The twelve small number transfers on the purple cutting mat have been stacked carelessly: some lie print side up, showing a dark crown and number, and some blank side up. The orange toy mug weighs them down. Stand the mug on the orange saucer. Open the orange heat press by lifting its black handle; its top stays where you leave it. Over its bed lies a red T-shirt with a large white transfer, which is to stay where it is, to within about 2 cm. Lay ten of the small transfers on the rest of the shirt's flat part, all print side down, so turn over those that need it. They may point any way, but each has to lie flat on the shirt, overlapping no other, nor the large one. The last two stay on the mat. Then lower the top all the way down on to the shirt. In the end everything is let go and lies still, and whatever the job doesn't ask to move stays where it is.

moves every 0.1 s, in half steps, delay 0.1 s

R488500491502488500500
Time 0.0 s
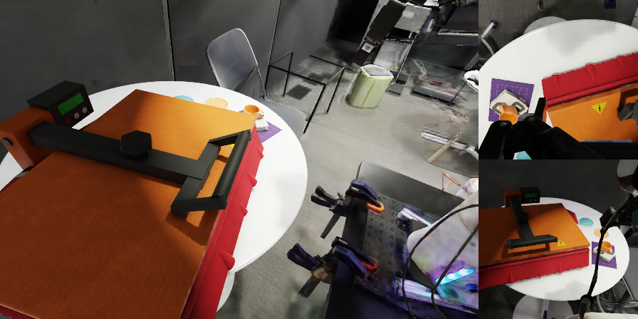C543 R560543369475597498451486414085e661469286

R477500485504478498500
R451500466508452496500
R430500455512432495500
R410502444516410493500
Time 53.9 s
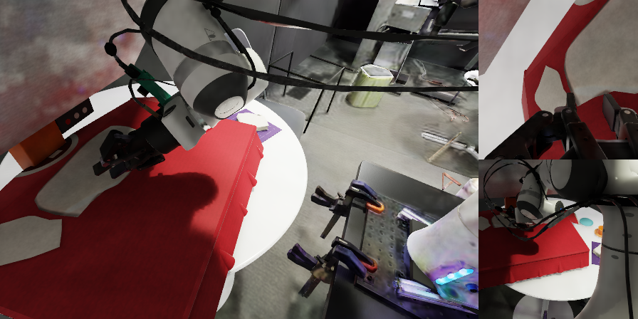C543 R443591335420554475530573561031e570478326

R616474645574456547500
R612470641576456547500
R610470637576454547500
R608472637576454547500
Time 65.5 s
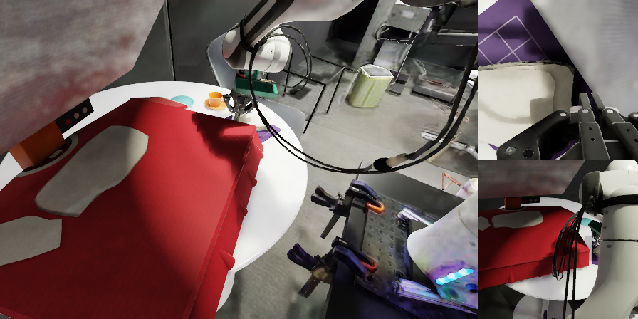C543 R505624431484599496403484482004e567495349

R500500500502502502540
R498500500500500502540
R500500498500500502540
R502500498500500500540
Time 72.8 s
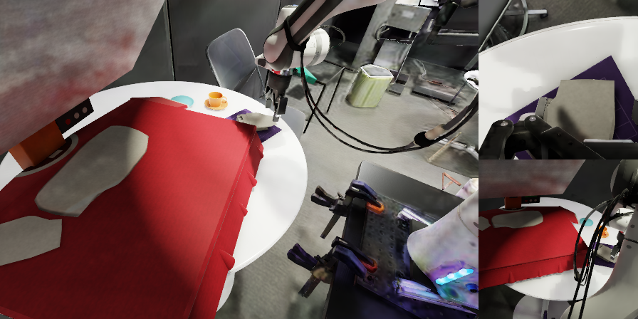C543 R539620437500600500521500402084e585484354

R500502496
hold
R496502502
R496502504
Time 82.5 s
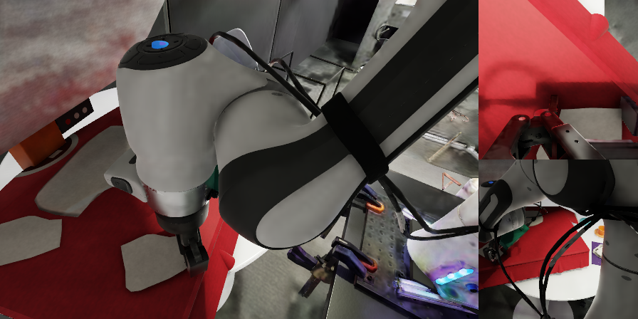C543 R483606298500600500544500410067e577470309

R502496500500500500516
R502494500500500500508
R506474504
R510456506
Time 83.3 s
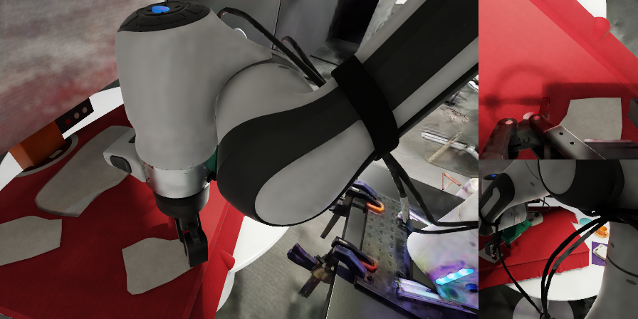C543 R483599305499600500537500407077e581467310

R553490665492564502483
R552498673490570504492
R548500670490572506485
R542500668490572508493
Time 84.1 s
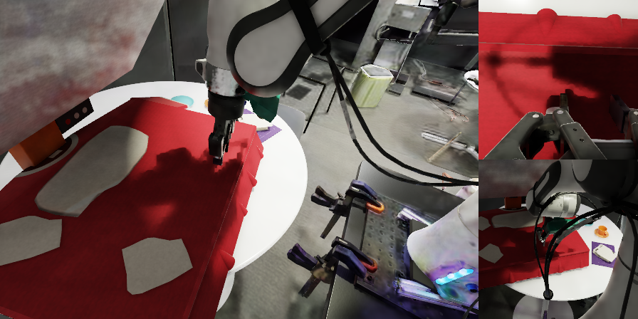C543 R497598360496600495467494406043e587465321

R520504671492574508486
R516510675492574508492
R516514675490574506486
R516516677490572506492
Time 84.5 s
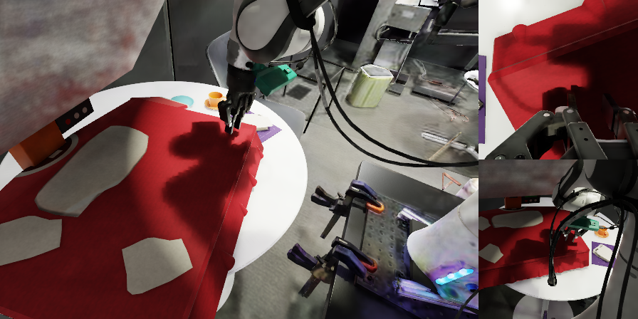C543 R503597387490599495435490425027e587467328

R516516677488572505486
R514516677488572503492
R512524671488572503486
R509534663488572505492
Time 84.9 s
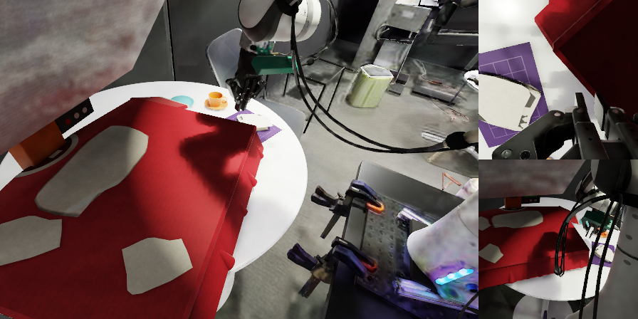C543 R508597414486599497412486454012e584473337

R502570626490554504493
R498602592492536504500
R490618552492518502500
R483622527494510502500
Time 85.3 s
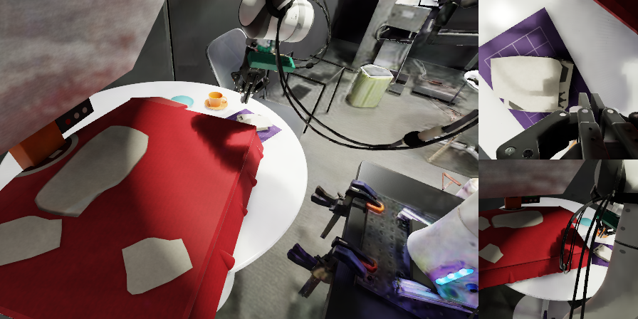C543 R511609430485599496404485476005e578483347

R479598517498506504496
R479576511500504506514
R483550511500502506500
R488534509500502506500
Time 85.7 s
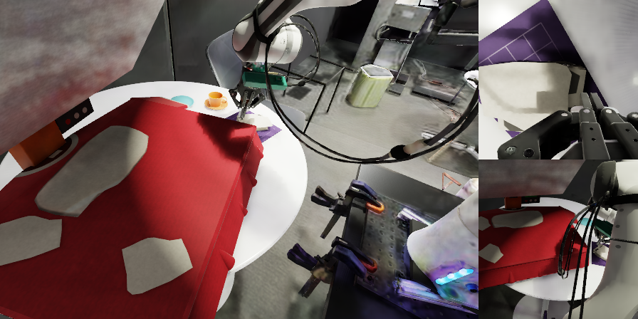C543 R510620430486599496404486477015e574489351

R490522510500502506493
R490520510500502508486
R490516508500502508488
R492514508500500506500
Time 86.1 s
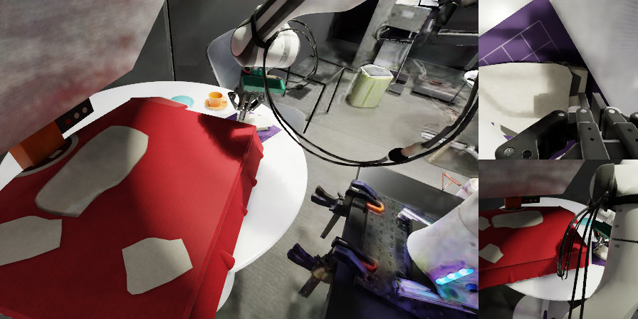C543 R510621431486599496404485478004e573490351

R492514506
R492512506
R492512506
R494512506
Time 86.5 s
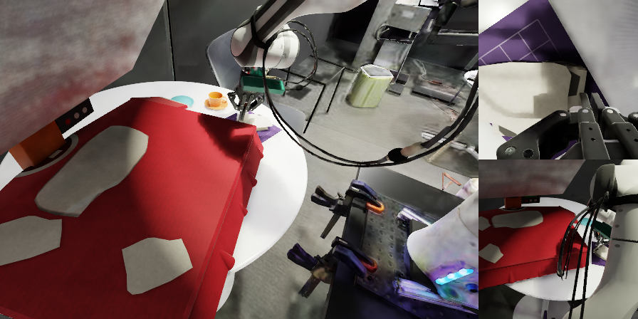C543 R509622431485599496404485478004e573491352

R498508506
R498504504
R498500500
hold
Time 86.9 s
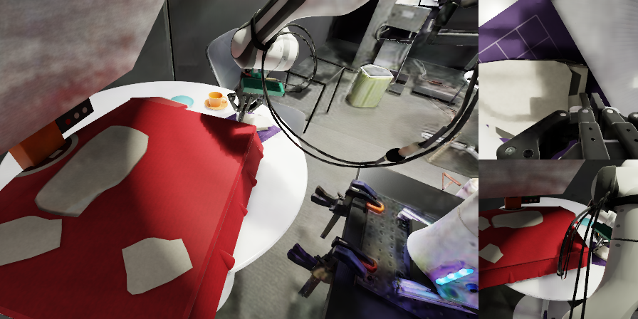C543 R509623432484599496404483478004e573492353

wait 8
R502504498
R504508500
R504510500
R502510500
R502510500
R502510500
R502508500
R502508500
R502506500
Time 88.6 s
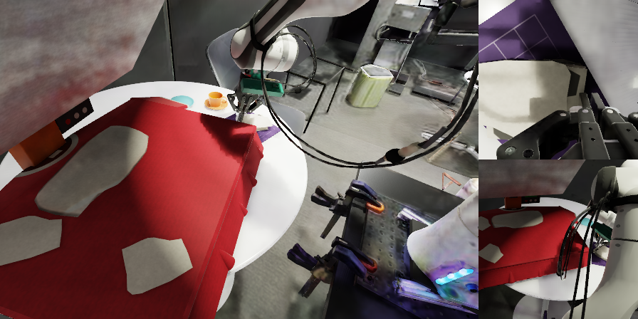C543 R509624432484599496404483477004e573492353

R502504500
hold
hold
hold
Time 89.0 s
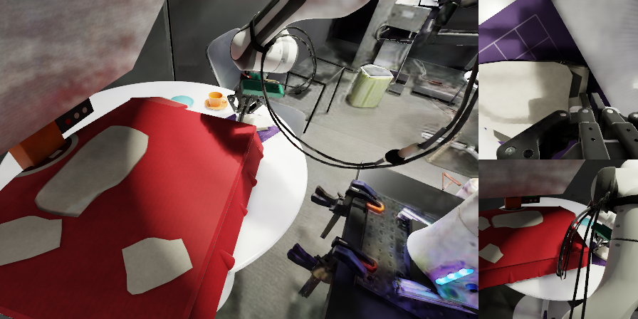C543 R509624432484599496404483477004e573492353

hold
R500500500500500500540
R500500500500500500540
R500500500500500500540
R500500500500500500540
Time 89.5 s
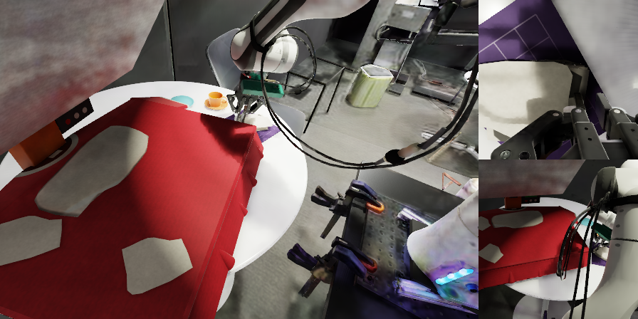C543 R509624432484599496404483477028e573492353

R500500498500500500540
R500500498500500500534
R500500498500500500525
R500500498500500500516
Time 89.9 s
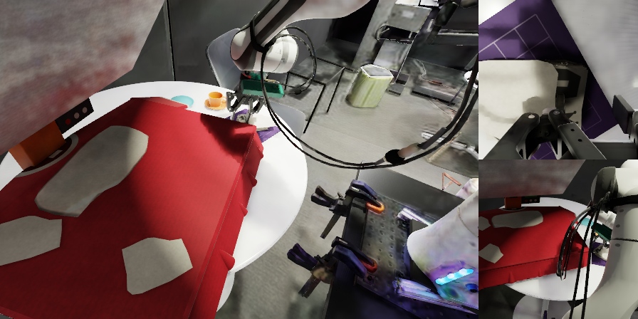C543 R509624432484599496404483477063e573492353

R500500498500500500507
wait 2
R504488500500498500500
R508478500500494500500
R524478503502472498500
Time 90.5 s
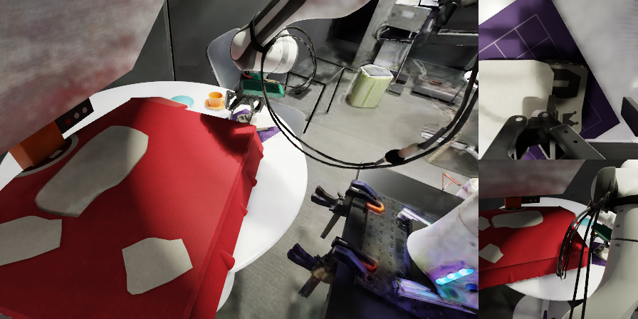C543 R509624432484599496404483476066e573492354

R540478506504454496500
R566484507506426494506
R586488506506406492506
R598490504506394490509
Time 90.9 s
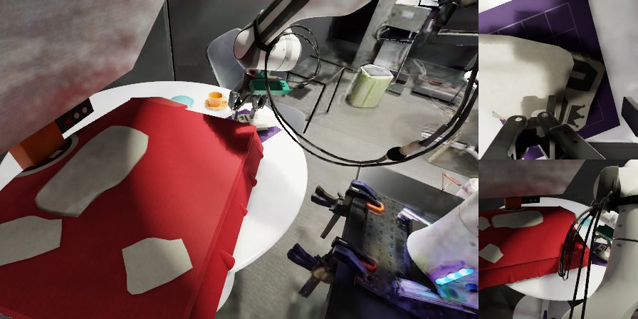C543 R515624434486599497416486447073e576491355

R604490503507388488500
R602488501509384488507
R600488499509382488500
R596486498509386488507
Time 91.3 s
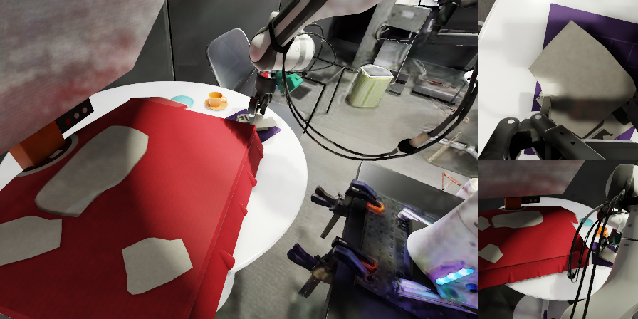C543 R531625437494600496466494406080e583489358

R594486500508388490500
R578488502508406492500
R564490501508422494500
R542500500506448496500
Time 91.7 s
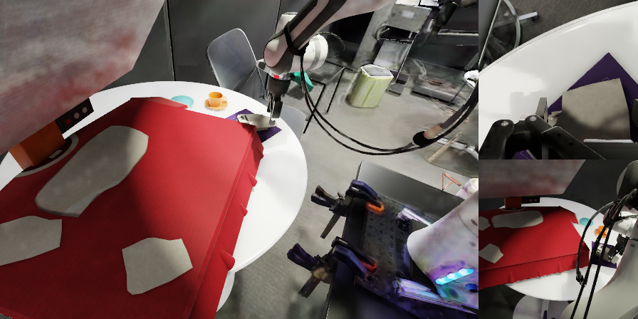C543 R541626438499600498513498401083e587486359

R524510497504470498500
R512512497504484498500
R508512500502492498500
R506508504
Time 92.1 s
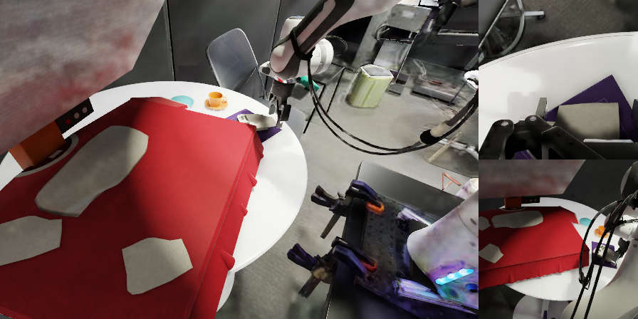C543 R543628436499600499522499402083e588486360

R506504508
R506502510
R506502510
R506500510
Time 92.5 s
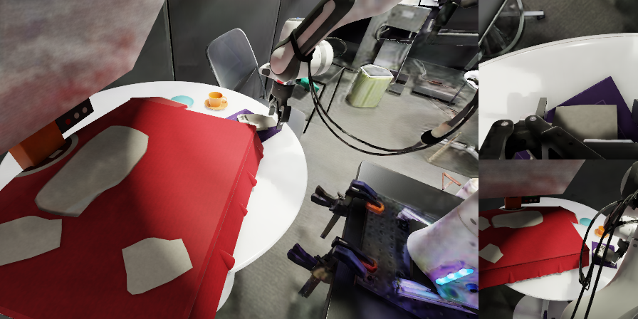C543 R544628437500600499523499403083e589486360

R504502508
R500500506
R498500504
R496500502
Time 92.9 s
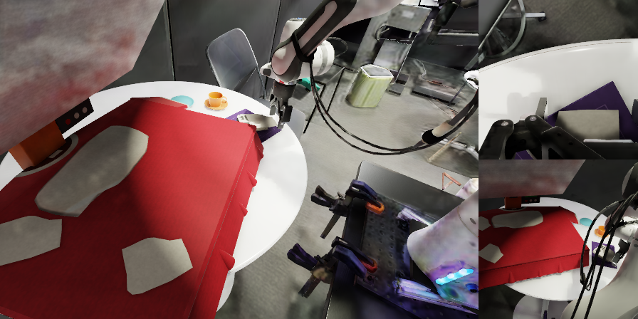C543 R544628437500600500523500403083e589486360

R496500502
hold
hold
hold
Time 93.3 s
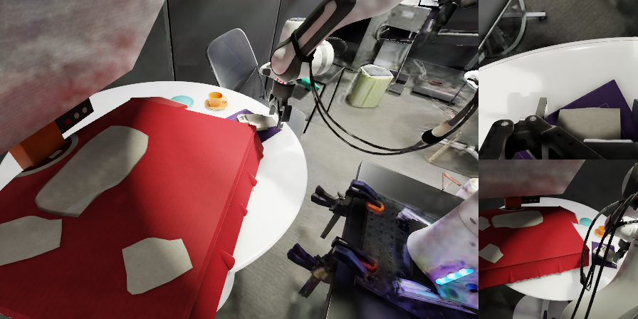C543 R544628438500600500523500403083e589486360

hold
hold
hold
R500500498500500500470
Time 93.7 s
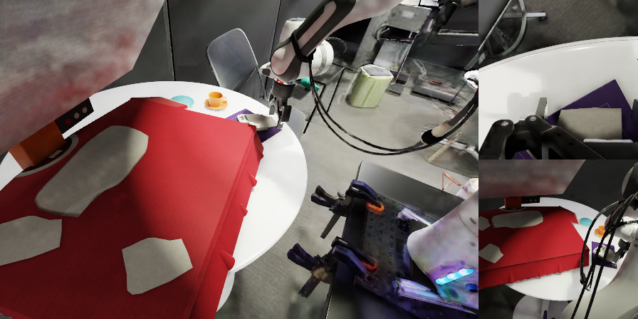C543 R544628438500600500522500403082e589487360

R500500498500500500470
R500500498500500500472
R500500498500500500482
R500500498500500500491
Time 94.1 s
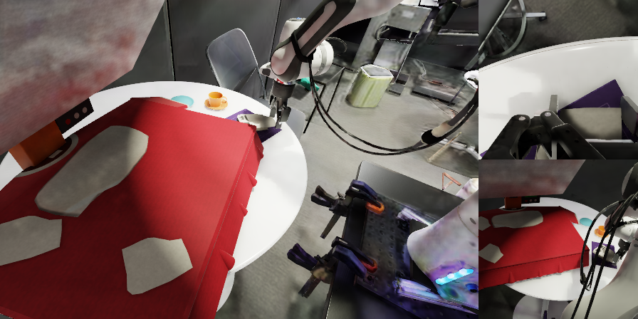C543 R544628438500600500522500403063e589486360

R500500498500500500491
R500496498500500500491
R500494498
R500486498
R500478498
R500460498
R500442496
R502402494
R504368490
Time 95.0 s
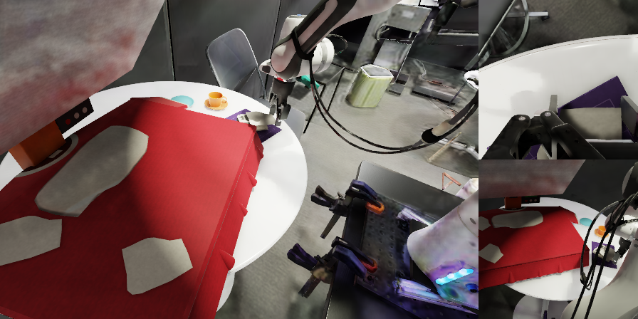C543 R543622439499600501522501403063e591483357

R505348482
R505342474
R494376446
R484414417498498498490
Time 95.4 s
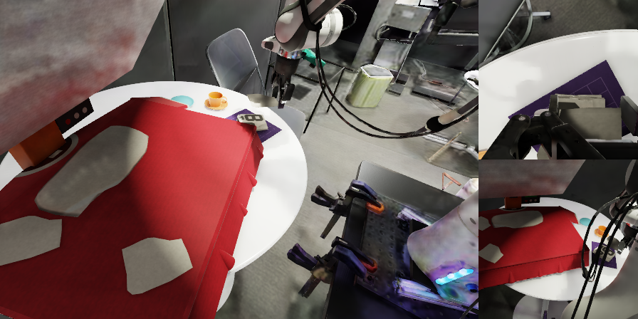C543 R541601438499600501522502403063e594475350

R466456372498496498490
R453482342496494496490
R446492323498494496490
R444492321500494498490
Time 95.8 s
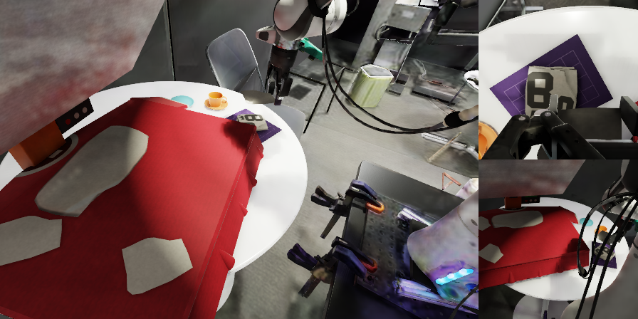C543 R532599421500600499525499403063e594470342

R446490325502494500490
R448486329502494502490
R449486334504494502490
R449486338504496502490
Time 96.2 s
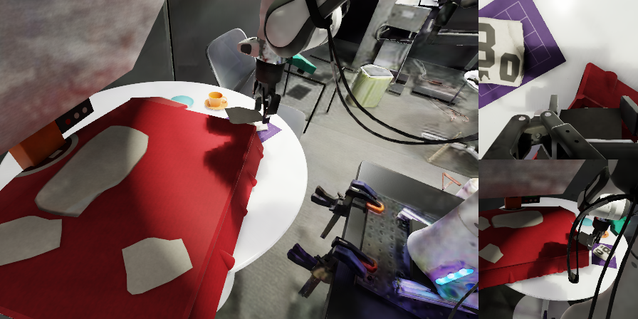C543 R519599392501600499528498404063e593466332

R449486338504496502490
R447488339504496502490
R447488341504496502490
R445490343502496502490
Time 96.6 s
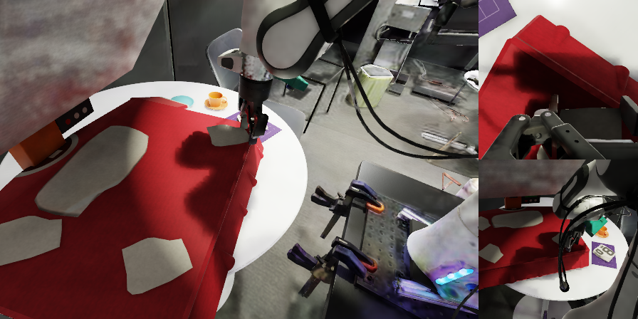C543 R508599367501600499531499405063e592464324

R445490345502496502490
R443490349502496502490
R446492359504496502490
R448492370504496502490
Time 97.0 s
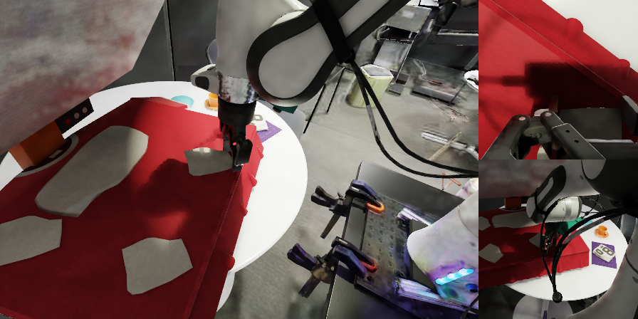C543 R498599342501600499533499406063e590463319

R458506404
R467522434
R479534471
R486542493
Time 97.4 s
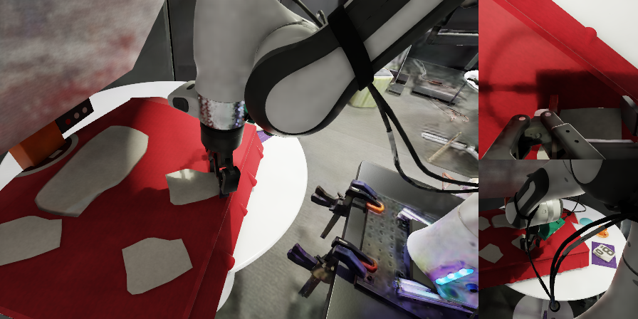C543 R494600331500600501535500406063e588464317

R490536504
R492528506
R492518506
R492512508
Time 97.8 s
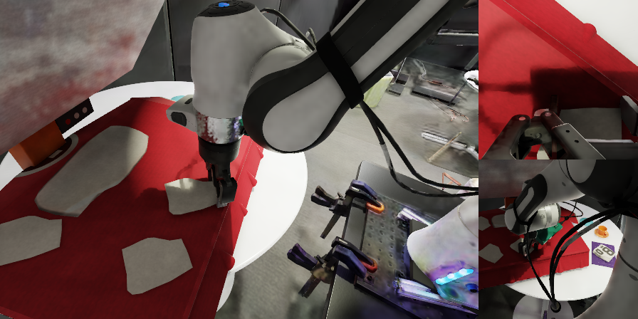C543 R494606330500600500534500406063e585466318

R494506506
R494502506
R494500506
R494500506
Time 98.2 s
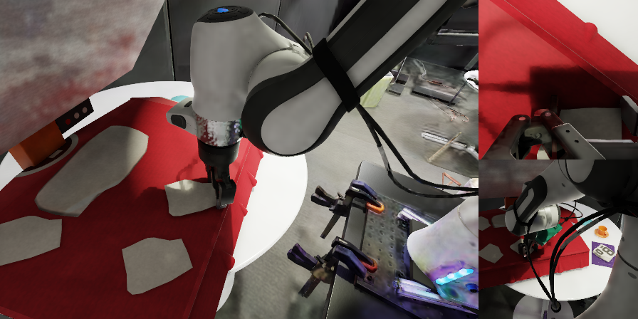C543 R494606330500600500534500406063e584466319

R496500506
R496500504
hold
hold
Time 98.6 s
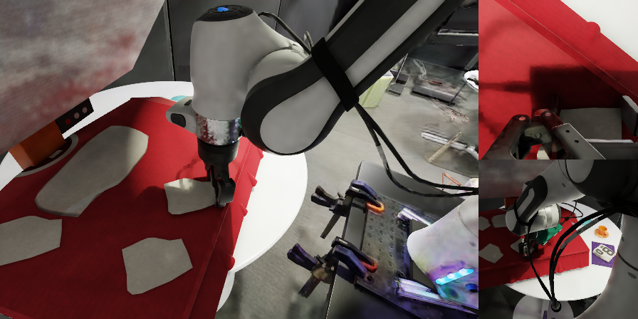C543 R493606331500600500534500406063e584466319

hold
hold
hold
hold
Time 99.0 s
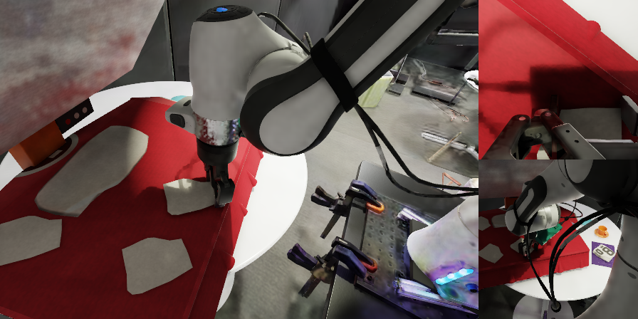C543 R493606331500600500534500406063e584466318

R500500502500498500516
R500498500500498500516
R500498500500498500516
R500496500500498500508
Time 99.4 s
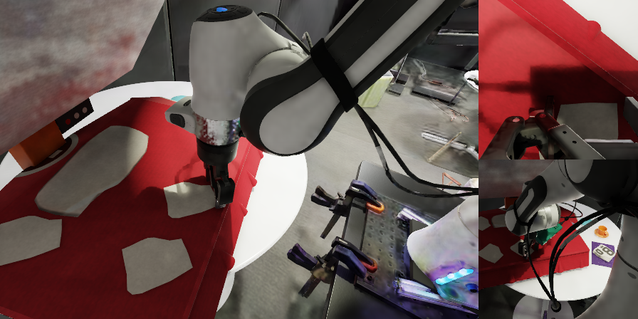C543 R493606331500600500534501406078e584466318

R504478502
R508458506
R513446529498510500500
R522438549496522498500
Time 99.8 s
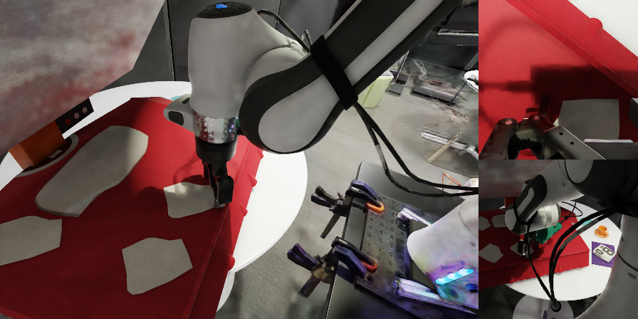C543 R492603333498600501532501405079e586466319

R532450596492546500486
R536466632490564500486
R537482658488578501478
R537492666488586501488
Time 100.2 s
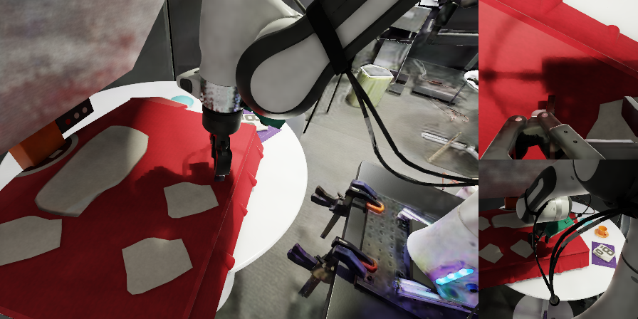C543 R496598354496600499501499400061e588465322

R531496666486588501480
R523502663484590501487
R517506661484590503480
R513508663482590503487
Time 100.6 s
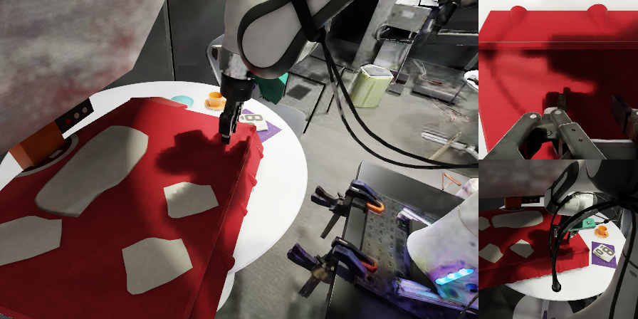C543 R500598382492600498456495410041e588467329

R511508663482590503480
R509508665482590503486
R507508664482590505480
R506508666482590505486
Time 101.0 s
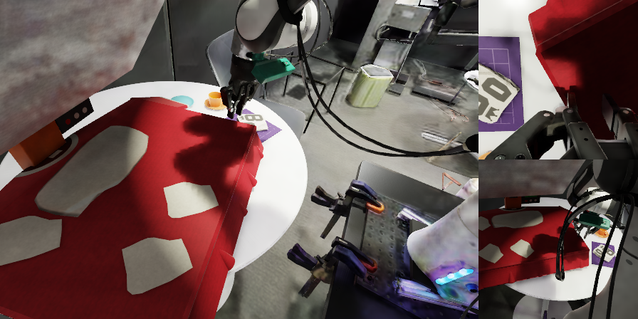C543 R504598409487599498421489440021e584473338

R503520652482588505481
R502532638482586505486
R496568598486560505490
R491598566488536503495
